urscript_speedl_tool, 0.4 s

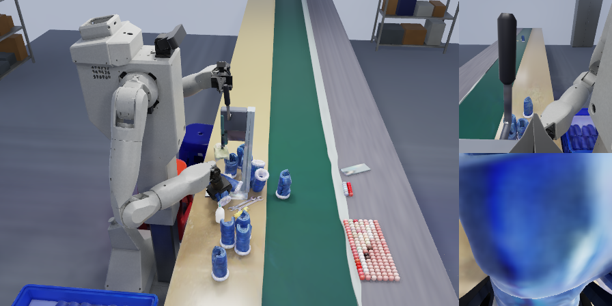R -36 1307 1535, 21 95 25, 83 -31 47, 70. L -43 811 1696, -8 5 -99, -100 0 9, 0. Camera 1381, 0 56 83, 100 0 0

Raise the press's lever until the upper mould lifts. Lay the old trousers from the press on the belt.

speedl(in_tool([0.001, 0.000, -0.001, 0.00, 0.00, 0.00]), a=5) # right
rq_move(172) # right
speedl(in_tool([0.000, 0.000, 0.000, 0.00, 0.00, 0.00]), a=5) # left
rq_move(255) # left
